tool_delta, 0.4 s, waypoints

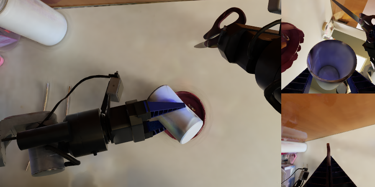R 3 625 161, -43 69 58, 83 56 -5, 6. L -97 715 17, 93 27 26, 16 -91 39, 66. Camera 861, -24 97 8, 97 24 0

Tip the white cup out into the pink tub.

R500500500500500500494 L527503481503505534459
